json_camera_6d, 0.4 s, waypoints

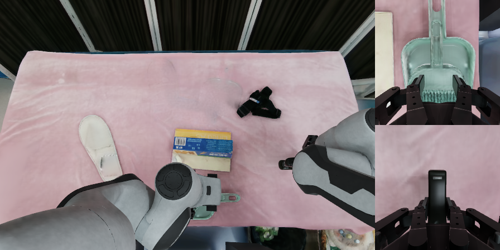R 364 119 733, 1 38 93, -3 93 -37, 26. L 17 223 740, 13 36 92, -6 93 -36, 45. Camera 834, -1 -37 -93
{"right": {"position": [0.364, 0.119, 0.733], "rotation": [0.999, 0.024, -0.021, -0.030, 0.927, -0.375], "gripper": 0.026}, "left": {"position": [0.017, 0.223, 0.740], "rotation": [0.990, 0.010, -0.141, -0.060, 0.932, -0.358], "gripper": 0.045}}

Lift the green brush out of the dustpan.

{"right": {"position": [0.362, 0.122, 0.733], "rotation": [1.000, 0.025, -0.017, -0.029, 0.925, -0.378], "gripper": 0.000}, "left": {"position": [0.050, 0.224, 0.738], "rotation": [0.991, 0.010, -0.133, -0.060, 0.926, -0.372], "gripper": 0.045}}
